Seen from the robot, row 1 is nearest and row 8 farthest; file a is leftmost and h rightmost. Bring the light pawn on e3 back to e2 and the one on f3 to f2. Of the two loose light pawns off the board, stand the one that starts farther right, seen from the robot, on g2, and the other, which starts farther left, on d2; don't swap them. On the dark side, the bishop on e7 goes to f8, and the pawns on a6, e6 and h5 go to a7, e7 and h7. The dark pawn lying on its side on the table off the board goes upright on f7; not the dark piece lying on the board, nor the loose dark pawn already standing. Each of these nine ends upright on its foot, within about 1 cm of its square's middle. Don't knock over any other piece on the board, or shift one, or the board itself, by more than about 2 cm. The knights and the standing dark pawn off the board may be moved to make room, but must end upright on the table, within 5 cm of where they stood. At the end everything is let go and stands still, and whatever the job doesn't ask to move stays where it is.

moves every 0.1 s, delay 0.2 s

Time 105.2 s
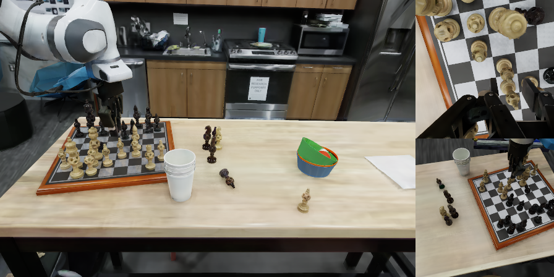C530 R437595423500600501499499600036e402482318

R501502502
hold
R497498498
R496498498
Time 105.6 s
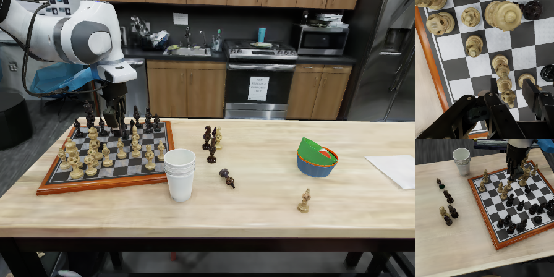C530 R439596425500600501497499600036e403483320

R497498498
R497498498
R498498498
R499498498
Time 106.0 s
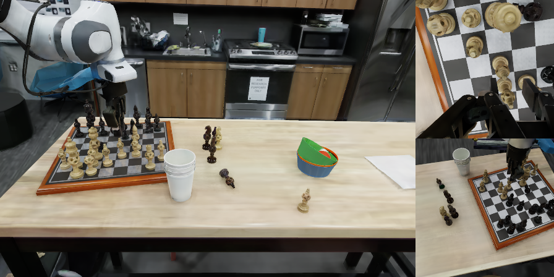C530 R439596425500600500497500600036e404483321

R499498498
R498498498
R498498498
R498499498
R499500498
R499501498
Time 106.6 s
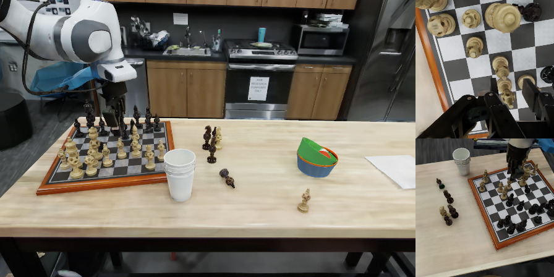C530 R439596425500600500497500600036e403483321

R499501498
R499501498
R499507499
R498513499
R498523501
R499530503
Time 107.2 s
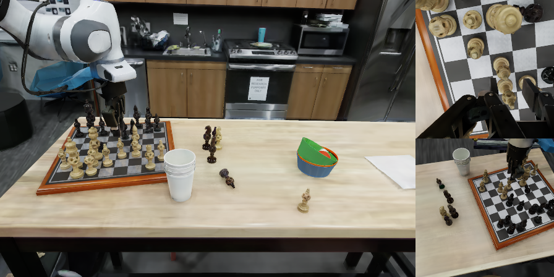C530 R439596424500600500497500600036e403483320

R501533506
R502533508
R503528510
R503523510
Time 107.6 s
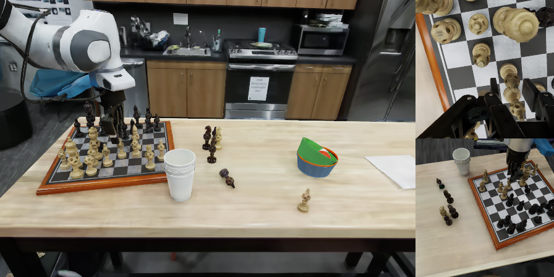C530 R437602422499600498497502600036e404484322

R503516511
R503512509
R503509509
R503507509
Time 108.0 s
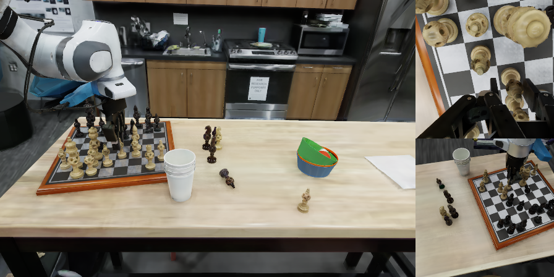C530 R437607422499600498497502600036e404485324

R503506510503500499465
R503506509503500499465
R502506508502500500468
R501505505501500500478
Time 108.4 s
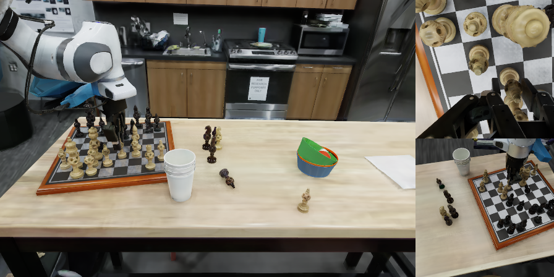C530 R438607423499600499497501600027e404485324

R501500503500500500479
R501496502500500500479
R503493493500500500479
R504491487
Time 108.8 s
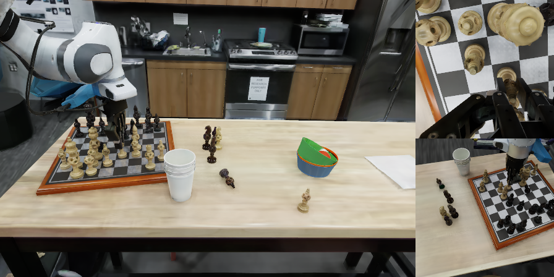C530 R438607424500600500497500600021e405485324

R505489481
R504489481
R503491480
R503494480
R502495482
R503496481
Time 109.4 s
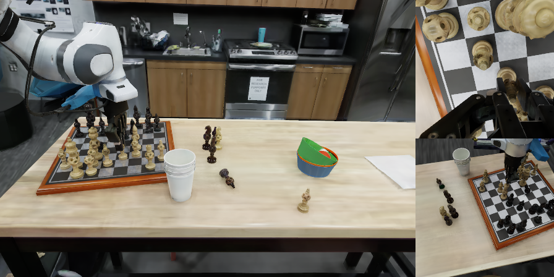C530 R439607421500600500498500600021e404484323

R502497481
R502500483
R501503485
R501504486
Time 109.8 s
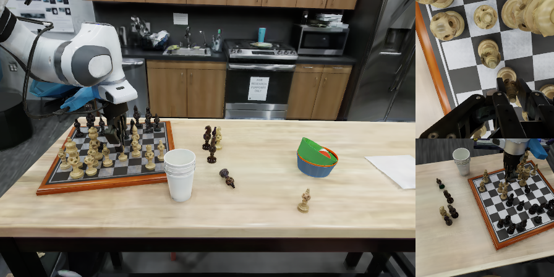C530 R440607419500600501498499600021e404484321

R501504486
R501504486
R501504486
R501504486
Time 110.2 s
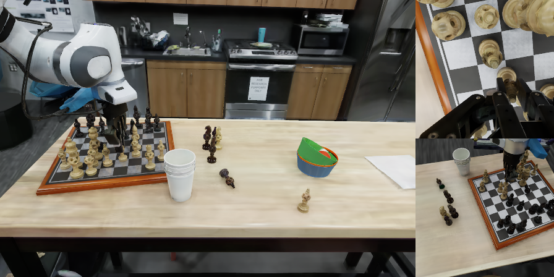C530 R440607419500600502498498600021e404483321

R501504487
R501504487
R501504487
R501504487
R501504487
R501504487
R501504487
R501504487
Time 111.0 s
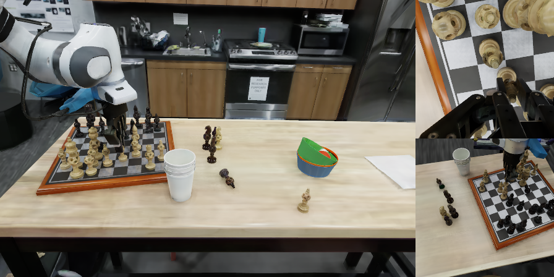C530 R440607419500600502498498600021e404483320

R501504487
R501499487
R501494488
R501492486
R501491484
R500492485
R500494487
R499496489
R499499490
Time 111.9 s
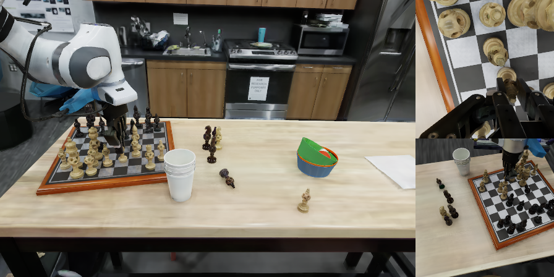C530 R440607417500600502498498600021e404483320

R499501490
R499503490
R499503490
R499503490
R499503490
R499503490
R499503491
R499503491
R499503491
R499503491
R499502491
R499502491
R499502491
R499502491
R499502491
R500496491
R500490490
R500488490
R500486491
R499487493
R499487494
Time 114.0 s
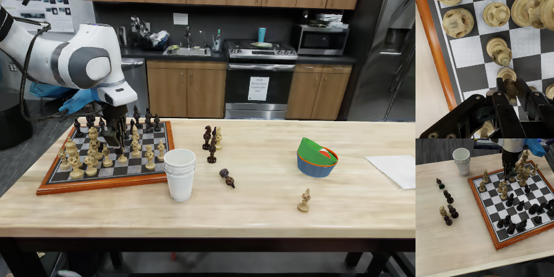C530 R440607416500600502497498600021e404483319

R499489495
R499491496
R499494496
R500496496
R500498496
R500500496
R500500496
R500500496
R500500496
R500500496
R500500496
R500500496
R500500496
R500500496
R500500496
R500500496
R500500496
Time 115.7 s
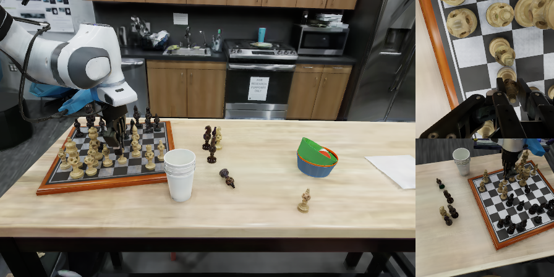C530 R440607416500600501497499600021e404483319

R500500496
R499500496
R499500496499500500515
R499499497499500500515
R499495497499500500515
R500488502500500500507
R502474507501503499500
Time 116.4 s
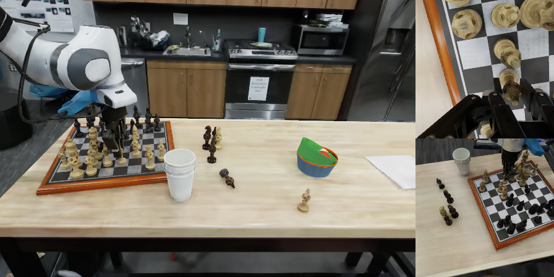C530 R440608414499600500497500600032e404483318

R502464510501506499500
R506459516502513499489
R509458522502520499489
R513464528502524499493
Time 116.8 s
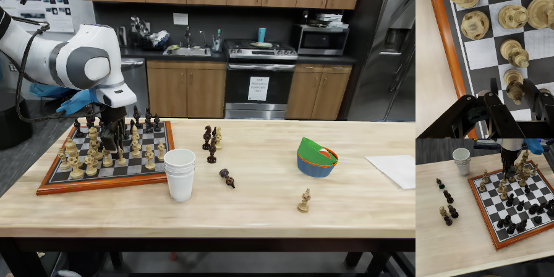C530 R440606412499600498499502600034e403482317

R515470531501525499500
R512478528501519499500
R512483529501518499500
R512488529500517499500
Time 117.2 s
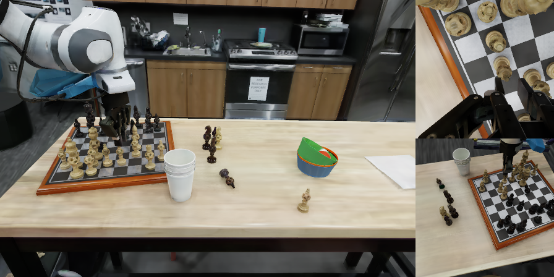C530 R443598415499600500518501598025e403482316

R512489529500516499500
R511490528500514499500
R510490527501513499500
R510490526501512499500
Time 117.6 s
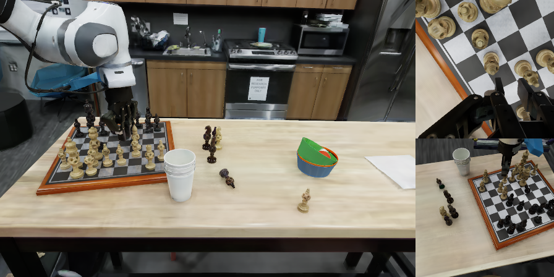C530 R445596418499600500530501595025e404482318

R509489525501512499500
R509489525500512499500
R508489524500510500500
R506490521501508500500
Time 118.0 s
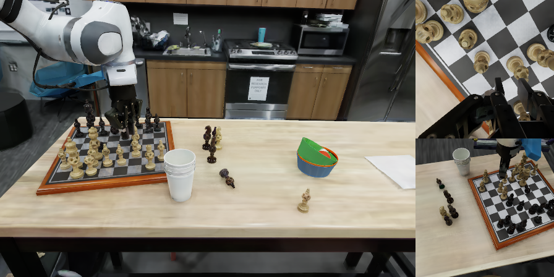C530 R447596422499600500540501592025e405483320

R505491519501506499500
R503492517501505499500
R502491517501504500500
R502491517501503500500
